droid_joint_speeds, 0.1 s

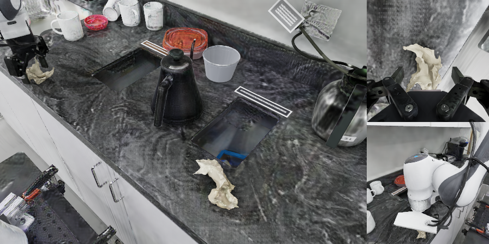R joints 27 16 22 -130 -11 145 119, 343 406 26, -1 0 -100, -89 -45 1, 88. Camera 117 -432 557, 52 47 -72, 67 -74 0

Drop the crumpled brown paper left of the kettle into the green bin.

[0.00, 0.02, 0.00, 0.01, -0.01, 0.01, 0.01, 0.05]
